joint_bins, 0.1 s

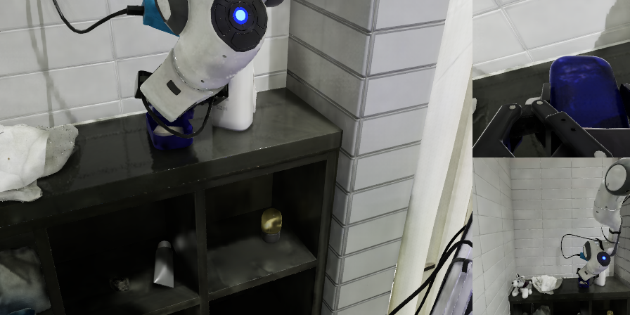R joints 0 31 -19 -122 -161 159 17, 591 -230 60, 66 -43 -62, -67 -70 -23, 70. Camera 71 422 441, 44 -74 -51, -86 -51 0

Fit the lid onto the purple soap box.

128 129 129 128 129 127 128 86
